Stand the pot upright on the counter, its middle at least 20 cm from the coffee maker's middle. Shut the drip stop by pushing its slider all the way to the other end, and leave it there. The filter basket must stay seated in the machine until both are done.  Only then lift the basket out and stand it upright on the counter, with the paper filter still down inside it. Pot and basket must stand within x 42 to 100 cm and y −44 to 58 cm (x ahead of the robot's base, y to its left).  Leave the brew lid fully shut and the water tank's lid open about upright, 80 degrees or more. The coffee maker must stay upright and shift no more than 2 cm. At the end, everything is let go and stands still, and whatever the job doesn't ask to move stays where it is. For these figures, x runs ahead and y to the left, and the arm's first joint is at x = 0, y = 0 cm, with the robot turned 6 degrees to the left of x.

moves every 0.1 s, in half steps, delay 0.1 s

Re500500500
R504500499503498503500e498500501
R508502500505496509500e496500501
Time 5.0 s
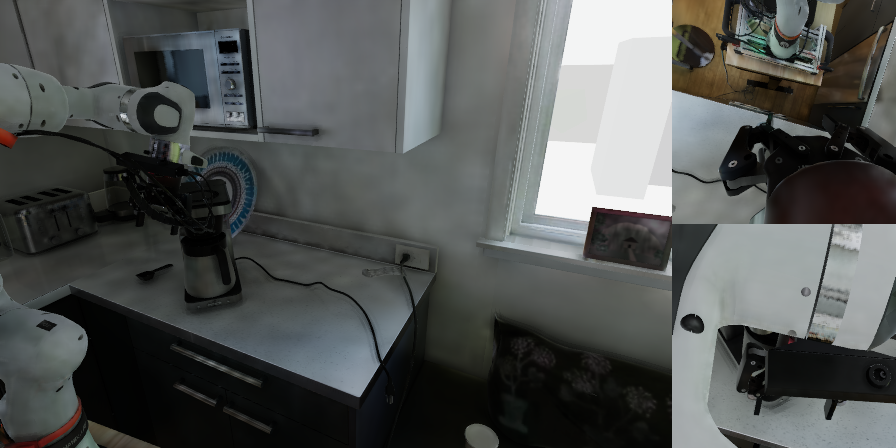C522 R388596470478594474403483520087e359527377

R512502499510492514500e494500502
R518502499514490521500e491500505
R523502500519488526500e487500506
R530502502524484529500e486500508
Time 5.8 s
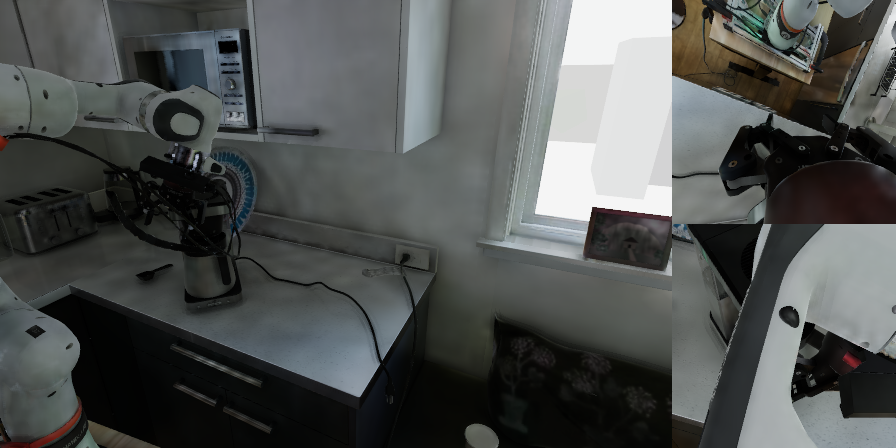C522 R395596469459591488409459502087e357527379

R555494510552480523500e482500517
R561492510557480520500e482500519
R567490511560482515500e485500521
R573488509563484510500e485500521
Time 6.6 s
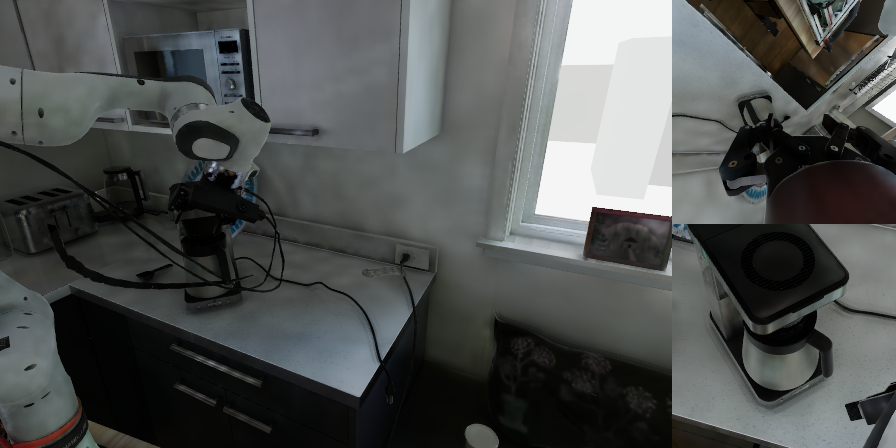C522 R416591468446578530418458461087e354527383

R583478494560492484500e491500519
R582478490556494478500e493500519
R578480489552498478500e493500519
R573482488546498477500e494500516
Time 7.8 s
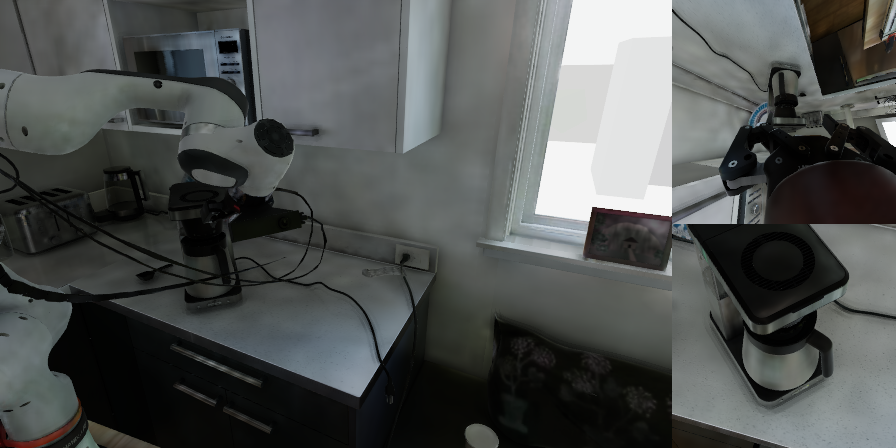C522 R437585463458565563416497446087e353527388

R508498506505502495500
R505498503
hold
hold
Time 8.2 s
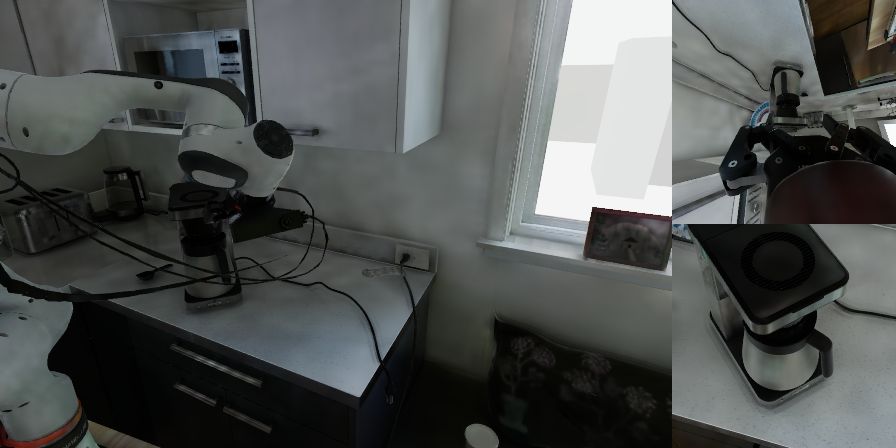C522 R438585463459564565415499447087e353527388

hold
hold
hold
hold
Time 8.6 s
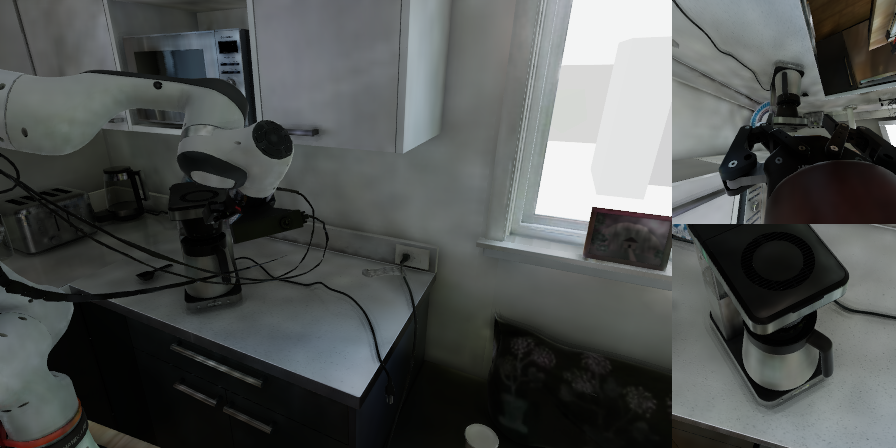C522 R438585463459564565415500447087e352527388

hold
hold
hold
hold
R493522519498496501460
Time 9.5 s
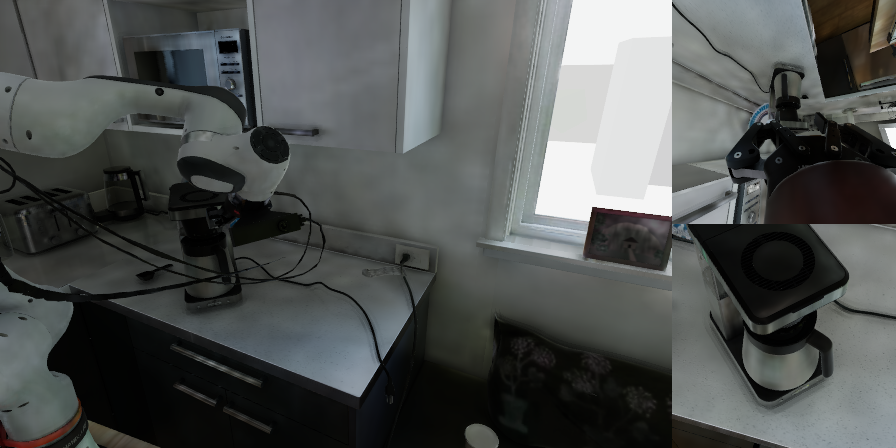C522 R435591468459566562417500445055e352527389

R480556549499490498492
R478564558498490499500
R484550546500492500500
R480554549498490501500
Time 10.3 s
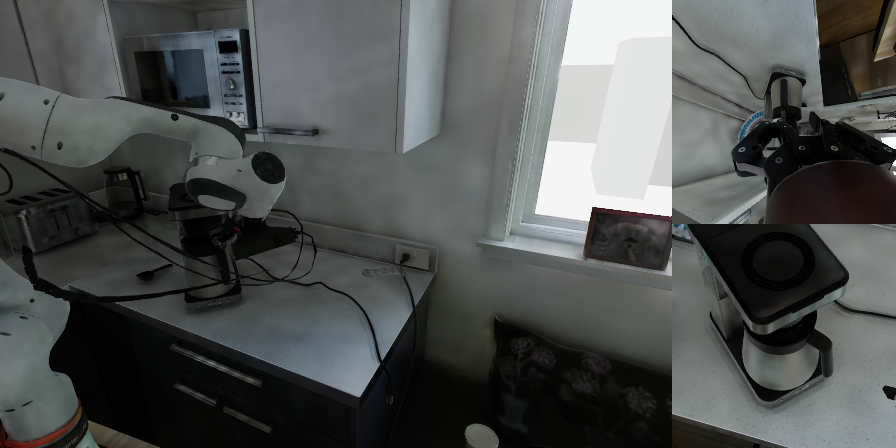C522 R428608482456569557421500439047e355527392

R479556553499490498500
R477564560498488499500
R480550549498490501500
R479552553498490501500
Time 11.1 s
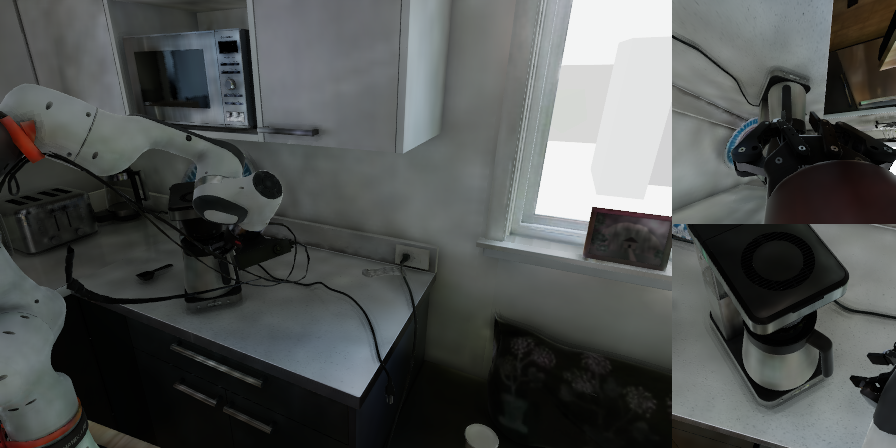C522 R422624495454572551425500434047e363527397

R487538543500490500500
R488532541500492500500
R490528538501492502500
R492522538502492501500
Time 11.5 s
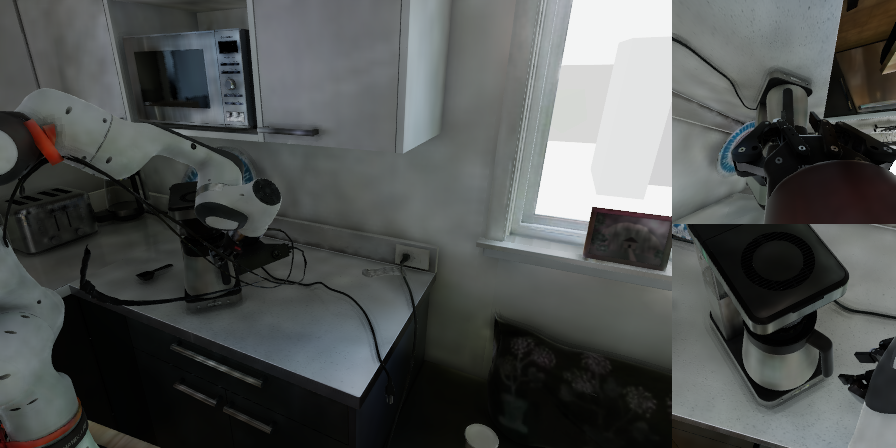C522 R419630499453573549427500432047e367527399

R495516535502492501500
R497514534502494501500
R496512532502494501500
R496512532502494501500
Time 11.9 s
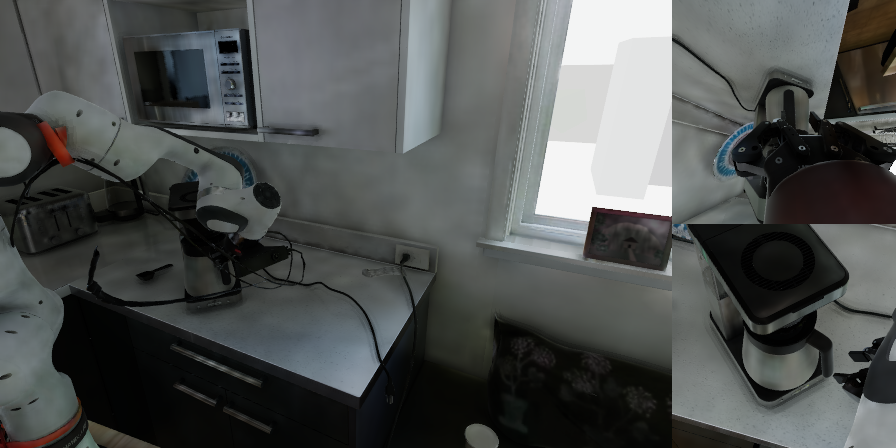C522 R419633501453574549428500431047e369528400

R496512532502494501500
R497508528
R499504525
R499500521
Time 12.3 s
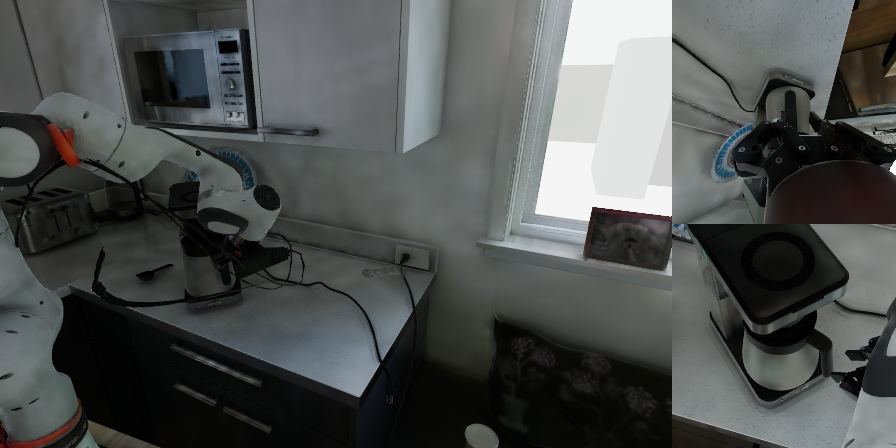C522 R418634502453574548428500430047e370528401

R501498520
R501498520
R499498521
R500498516
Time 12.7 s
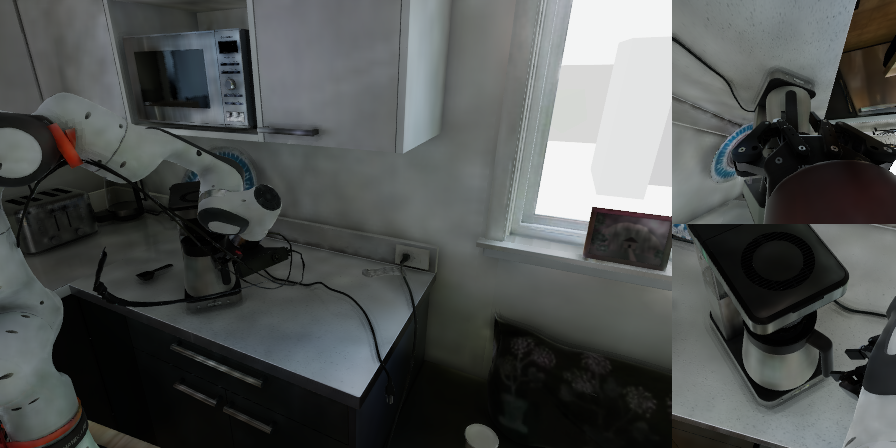C522 R418634504452573548429500430047e371528401

R501500512
R502500506
hold
R501500496
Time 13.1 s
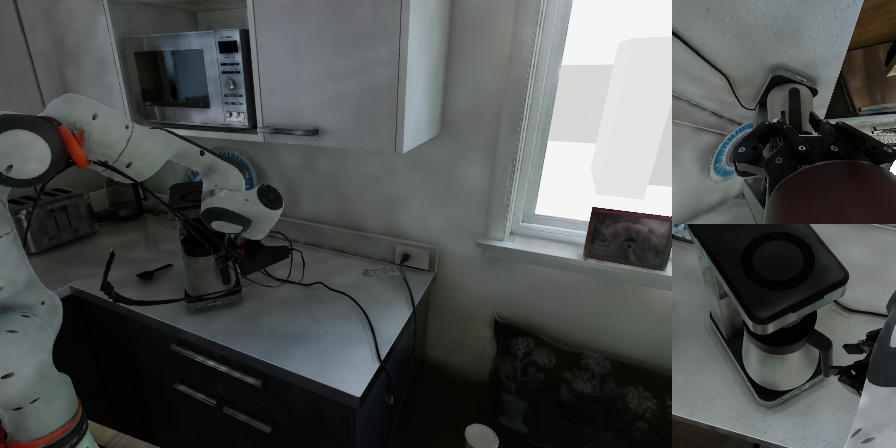C522 R418634505451573548430500429047e373529402

R500498494
R498498494
R498498494
R497498497
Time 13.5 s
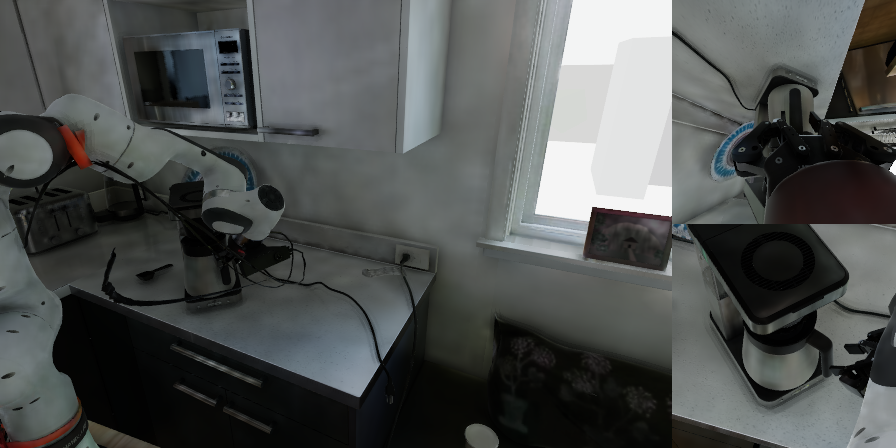C522 R418634505451573549430500429047e373529402

R497498497
R497498497
R496498495
R496498495
R496498495
R496498495
R496498495
R496500495
R496500495
R499502496
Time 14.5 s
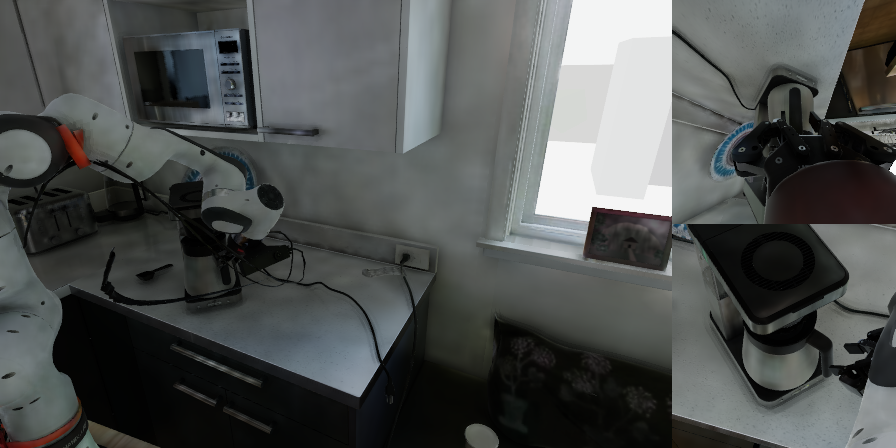C522 R418634505451573548430500429047e373529402

hold
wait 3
R485502514495500495500
R471502531491500490500
R473502530491500490500
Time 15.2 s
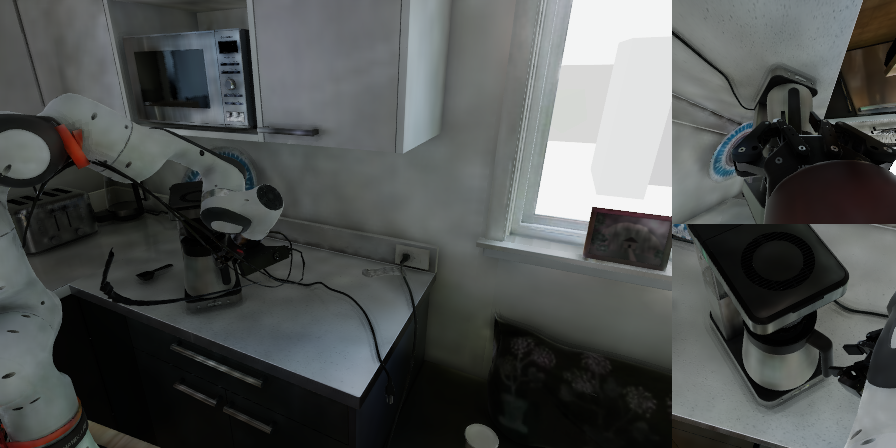C522 R416634506451573547430500428047e372528402

R468504536489502489500
R472506535488504487500
R478508533486504487500
R486508525489504491500
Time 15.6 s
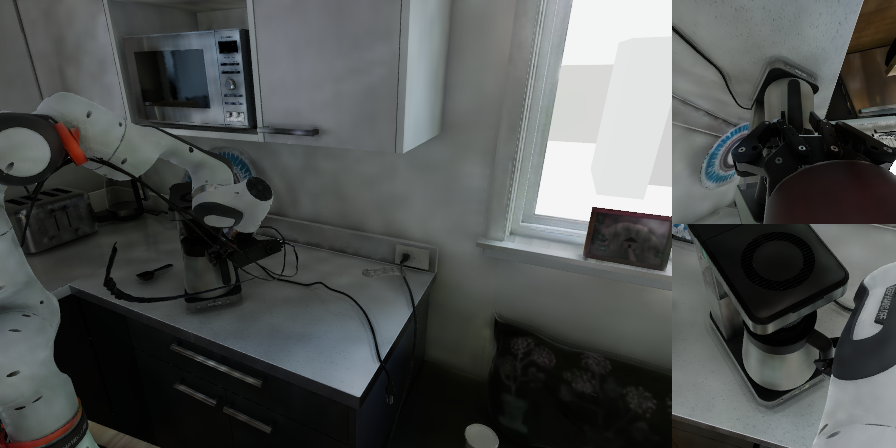C522 R411634510454577544431500428047e370528402

R490506524491504490500
R494504522494504491500
R494504522494504491500
R492504525494504491500
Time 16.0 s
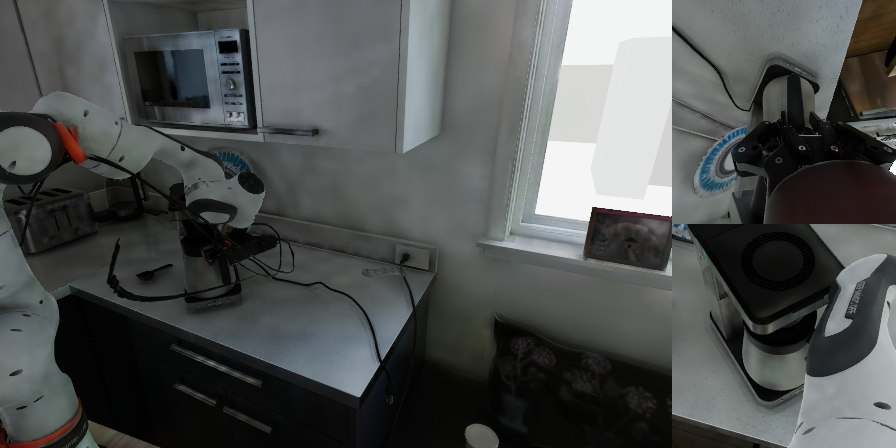C522 R408635512456580542431500428047e369528403

R492504525494504491500
R492502525494504491500
R494502524494504491500
R499500521494504493500
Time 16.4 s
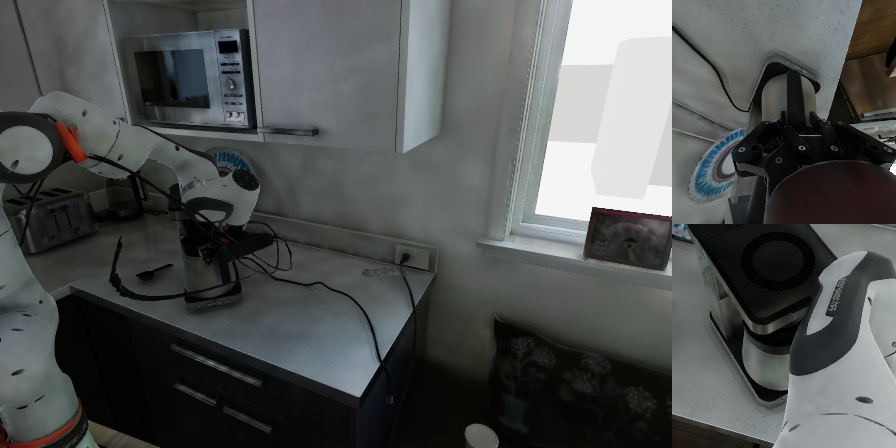C522 R406635514458581540431500428047e368528403

R503500518496504495500
R505500517
R505500517
R505500517
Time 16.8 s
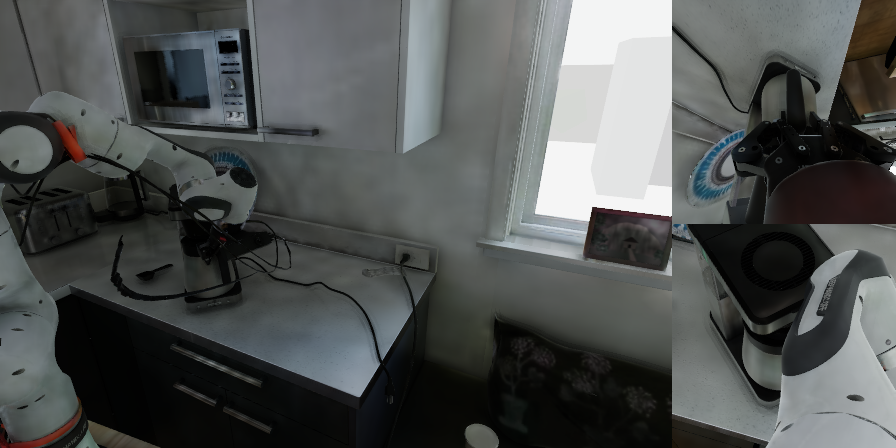C522 R406635514459582539430499428047e368528403

R505500517
R504500515
R501500512
R501502510
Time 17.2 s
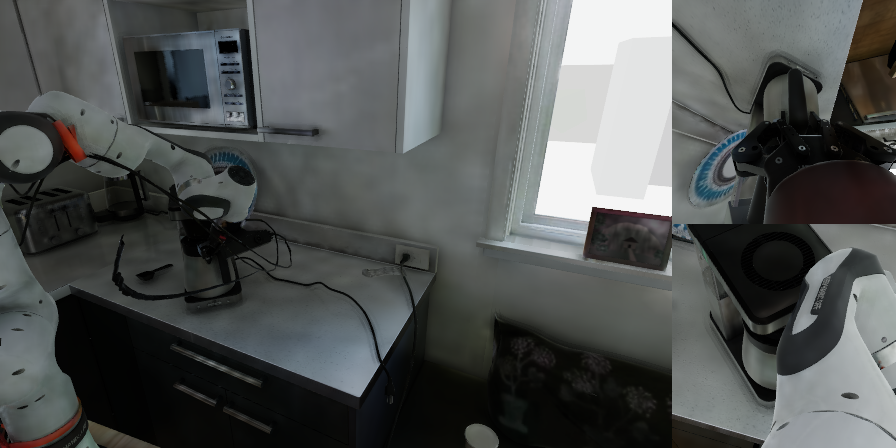C522 R407635515461583540429500429047e368528403

R500502506
R501504504
R501504502
hold
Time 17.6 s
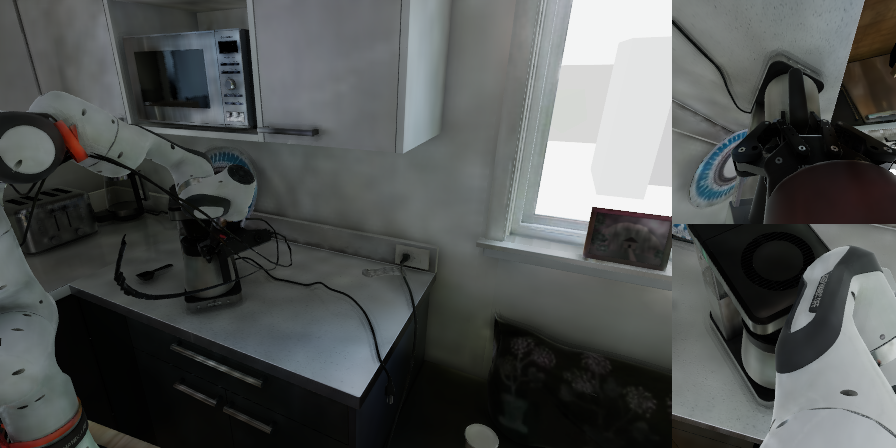C522 R407635516461583540429500429047e368528404

R500502500501498502460
R500502500500498500460
R499502498500498500460
R501502498500500500468
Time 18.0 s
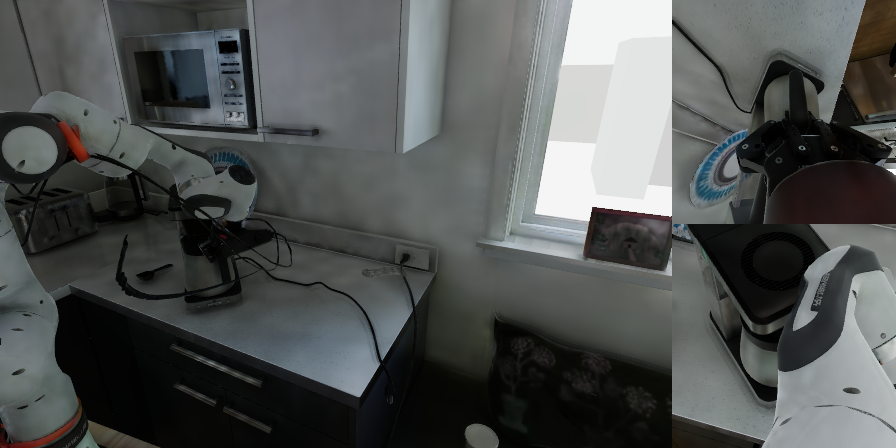C522 R407635517460583540429500429028e369528404

R501502496500500500473
R501502496500500500473
R501502496500500500472
R501502496
R501502496
R501502496
R501502496
R501502496
R501502496
R501502496
R501502496
R501502496
R501502496
R501502496
R501502496
R501496496503500503490
R499492496505500505490
R510492491506500507490
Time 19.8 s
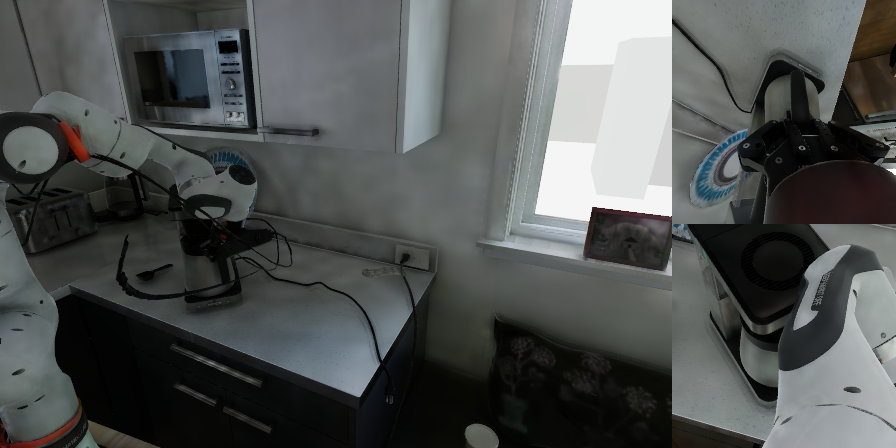C522 R407635517460583540429500429028e369528404

R521492486506500507490
R545492475506498507490
R568490467505500505490
R569490471505500505490
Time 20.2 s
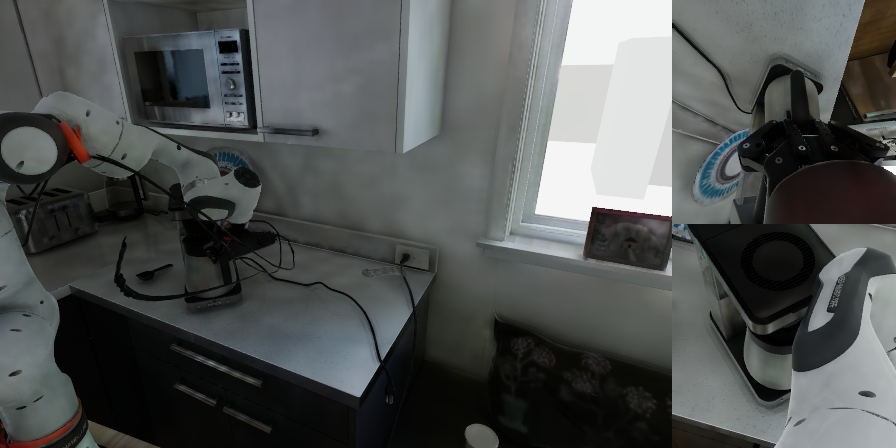C522 R411635513458581541429499429028e370529404

R579490470505500503490
R583490471
R575490477
R500500500500500500490
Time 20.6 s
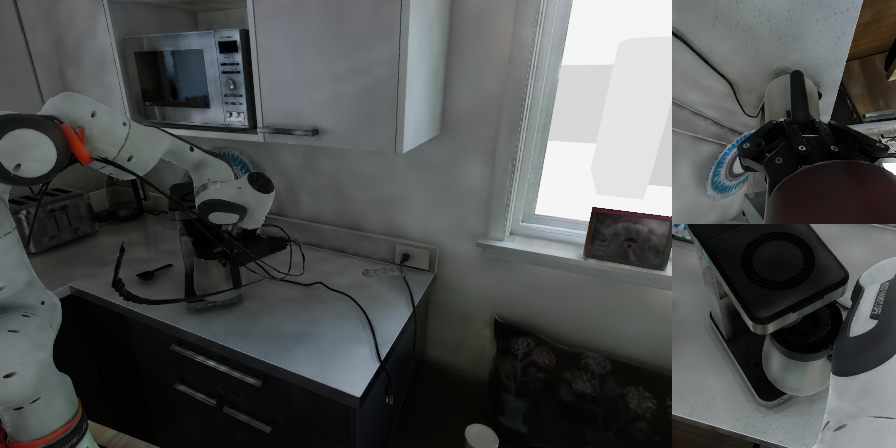C522 R418635509458581542428499430028e372529403

R500500500
R486500508
R486498508
R486500508
R486494508
R486490508502500499490
R495488505
R506486500
R526486491504502501490
R547486481
R573486470
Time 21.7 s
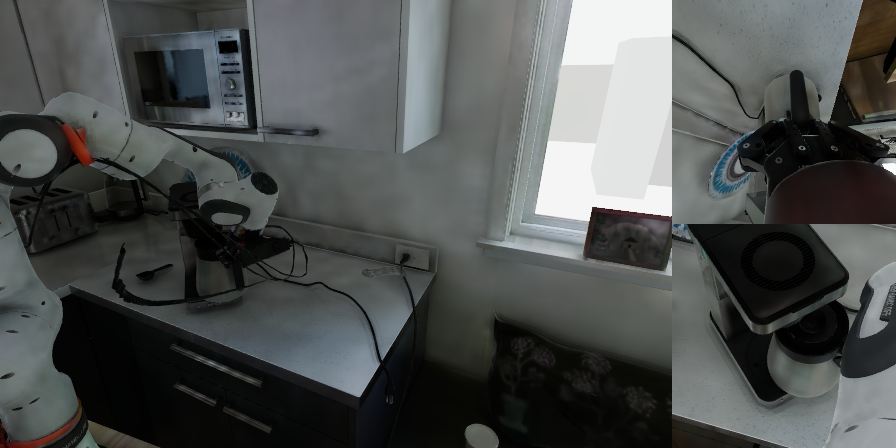C522 R421635507459581542428499431028e373529403

R590484465
R574484476
R578482481
R578480483504496501490
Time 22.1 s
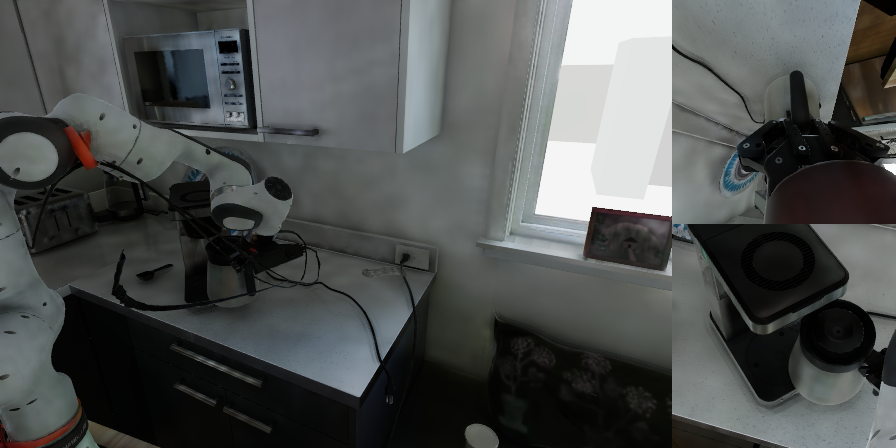C522 R432636500459580543426499432028e377529402

R573478488504494501490
R583476484504496501490
R588476482
R592474481
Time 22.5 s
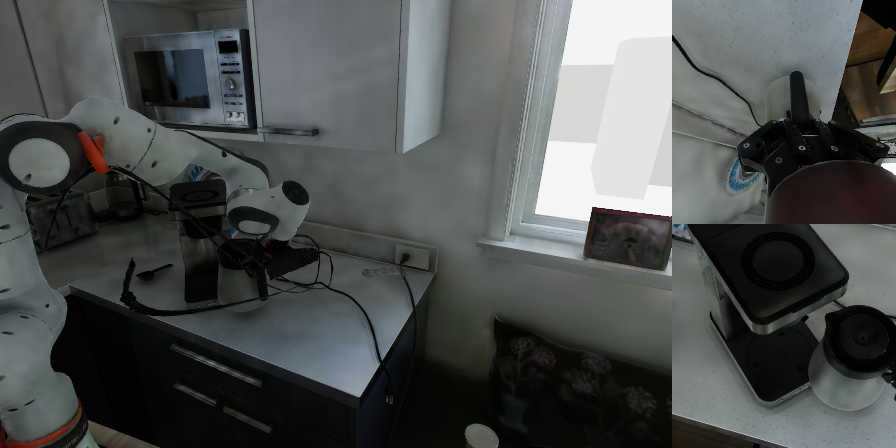C522 R444637494459580543427499432028e384531403

R596474480
R598472479504496501490
R595468482504494501490
R593460485507494502490
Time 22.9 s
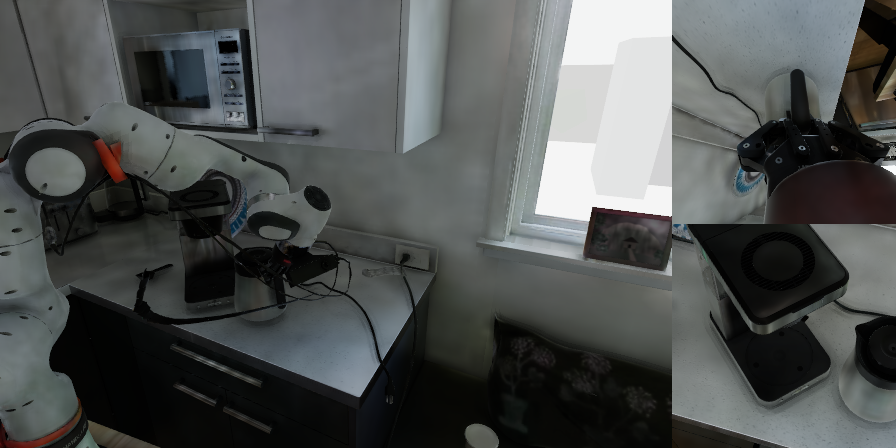C522 R456640488459581542427499432028e391534403

R596456486507496502490
R594456487507496502490
R593458485507496502490
R595460484507496502490
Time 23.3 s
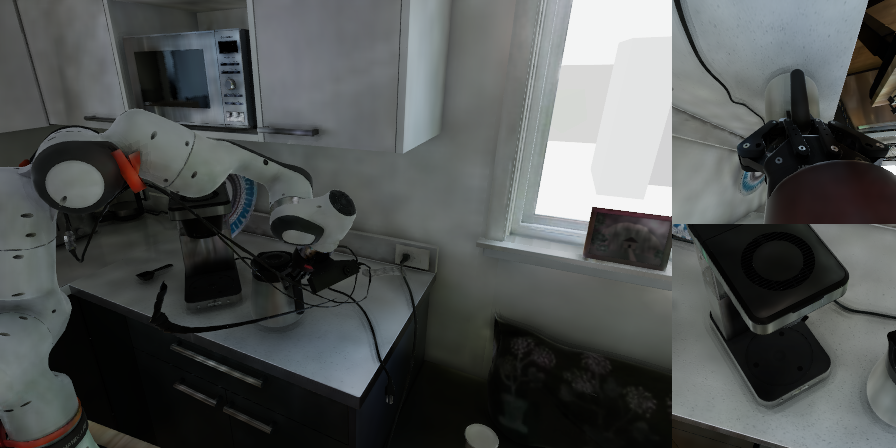C522 R469640483459581543427499432028e400538402

R591462485507496502490
R591468485504494501490
R591474485504494501490
R571472495504494501490
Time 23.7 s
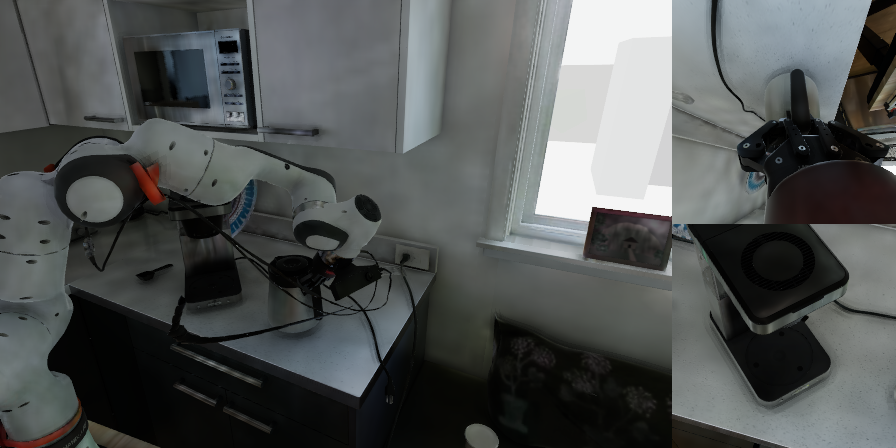C522 R482641477459581542427499432028e407542402

R566474499504496501490
R558474501504496501490
R554472502504496501490
R547470504504494501490
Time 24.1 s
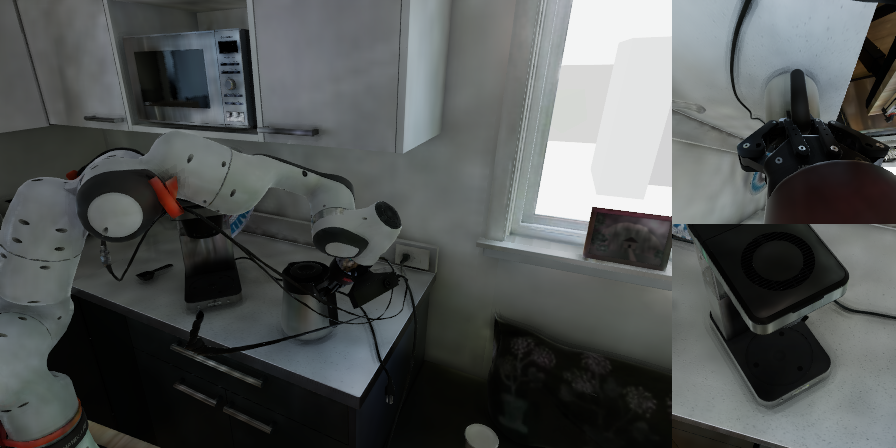C522 R490644473459581542427499432028e414547402

R539472506504494501490
R531476506
R525480508501496498490
R521484507
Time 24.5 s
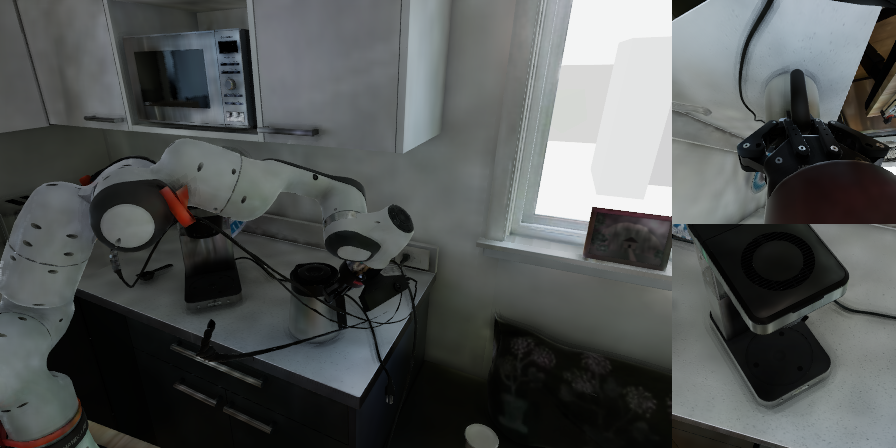C522 R495644472458580543427499431028e417551402

R517490508
R513496509499496496490
R511502509496496495490
R511504509496496495490
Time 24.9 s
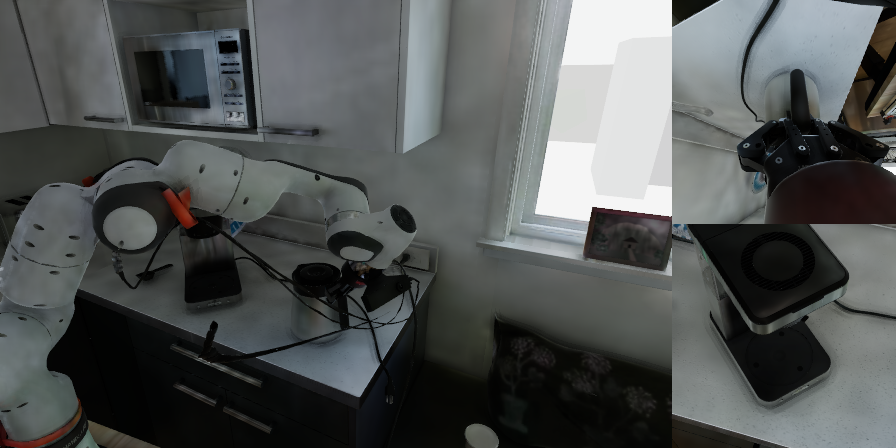C522 R496644472459580543427499431028e418551402

R511504509496496495490
R511504509496496495490
R511504509496498495490
R511504509496498495490
R511504509
R508504508
R508504506
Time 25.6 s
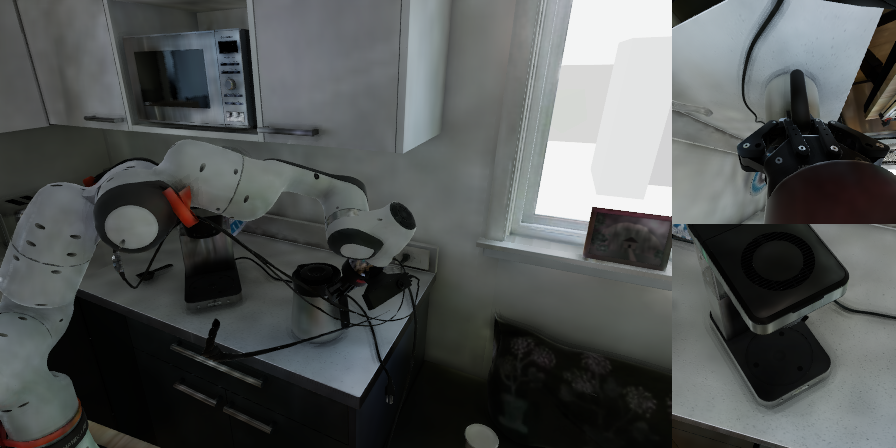C522 R496644473460582541428500430028e418551403

R505504505
R505504505
R503504503
R503504503
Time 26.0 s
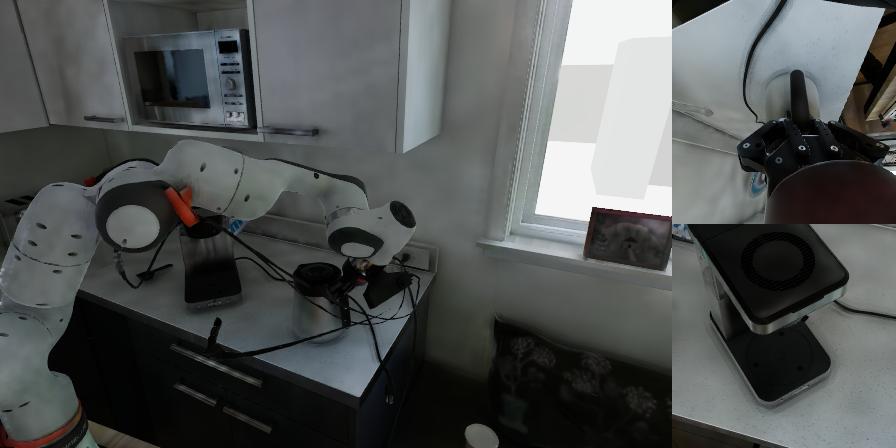C522 R497644473460582541429500430028e418552403

R502504501
R502504501
R502504501500502500518
R502504501500502500518
R502504501500500500518
R498500501501500502511
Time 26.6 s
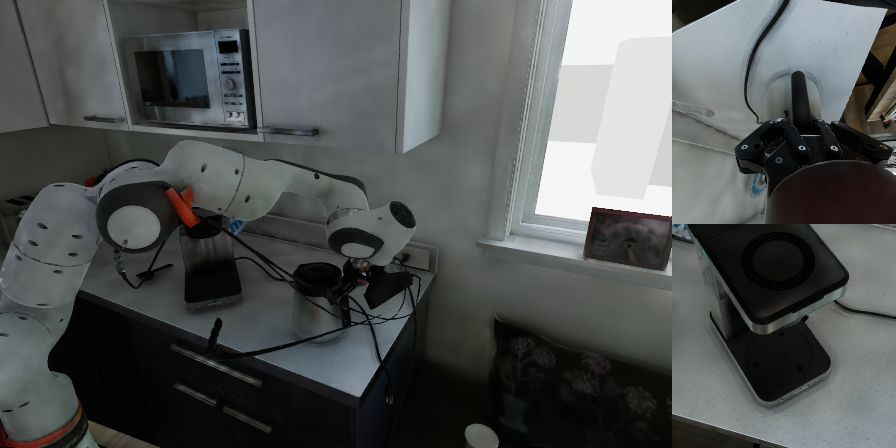C522 R497646473460582541428500430046e418552403

R496492499
R496488499
R495486497
R493488498
